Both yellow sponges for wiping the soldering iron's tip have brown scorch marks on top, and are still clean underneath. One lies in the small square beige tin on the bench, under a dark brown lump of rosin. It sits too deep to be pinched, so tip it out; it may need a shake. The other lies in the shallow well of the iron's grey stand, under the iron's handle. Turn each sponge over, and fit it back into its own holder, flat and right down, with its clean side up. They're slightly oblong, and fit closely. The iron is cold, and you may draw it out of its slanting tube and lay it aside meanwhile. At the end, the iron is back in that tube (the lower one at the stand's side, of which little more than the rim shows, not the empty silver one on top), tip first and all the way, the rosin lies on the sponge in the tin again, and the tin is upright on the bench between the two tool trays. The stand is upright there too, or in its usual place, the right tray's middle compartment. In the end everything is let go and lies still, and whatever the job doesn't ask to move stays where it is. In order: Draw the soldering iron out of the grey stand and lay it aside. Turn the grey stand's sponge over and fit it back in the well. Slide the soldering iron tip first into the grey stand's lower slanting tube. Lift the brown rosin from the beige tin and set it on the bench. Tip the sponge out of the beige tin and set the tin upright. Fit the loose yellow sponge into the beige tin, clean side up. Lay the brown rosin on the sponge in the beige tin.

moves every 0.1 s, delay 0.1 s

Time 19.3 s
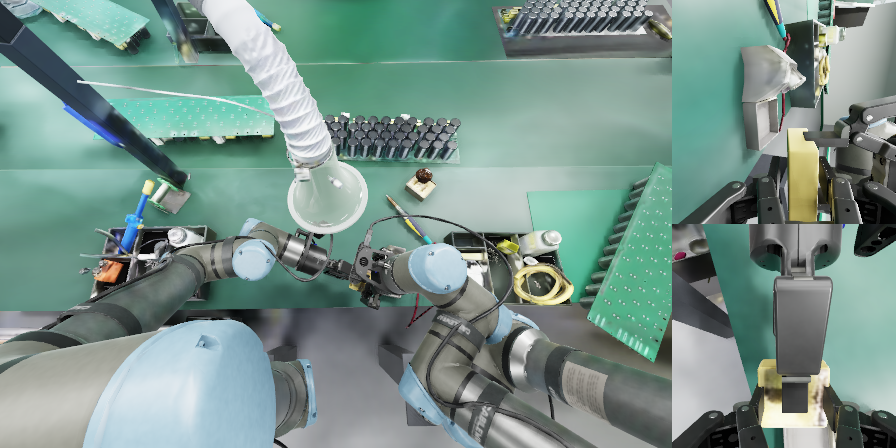C570 R516679272471595509531500595056 L518679271590531470529405491030

L500500500500500500492
hold
hold
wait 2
R500499500500500500531
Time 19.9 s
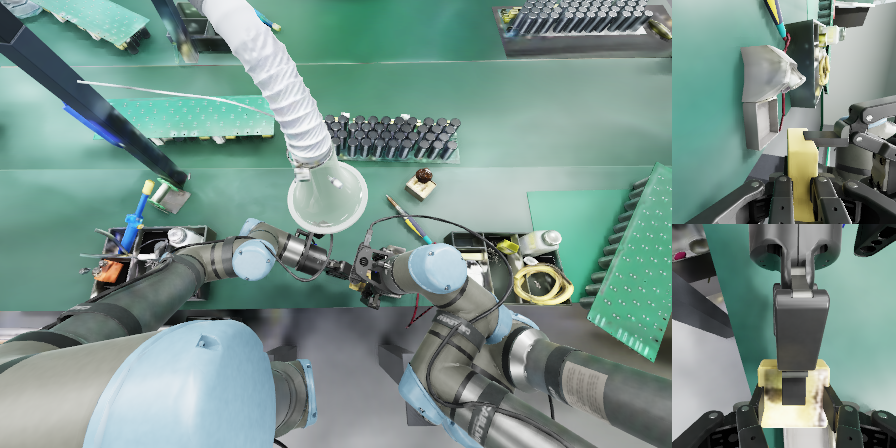C570 R516679272471595509531500595056 L518679271590531470529405491014

R500498500500500500531
R501498500500500500530 L500500500493497502500
R500498501500500500517 L500500500486495505500
R500499500500500500505 L500500500469489510500
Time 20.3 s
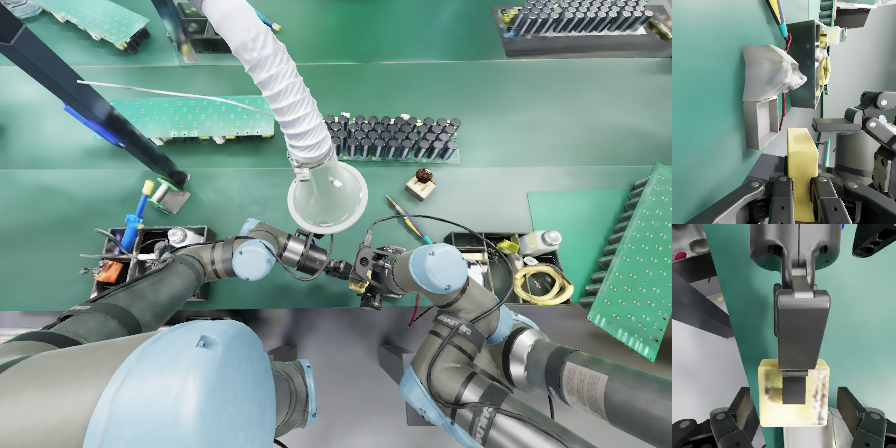C570 R516679272471595509531500595085 L518679271590531470531405496014

L500500500458486513500
L500500501447482517500
L500500501444481518500
L500500501441479519500
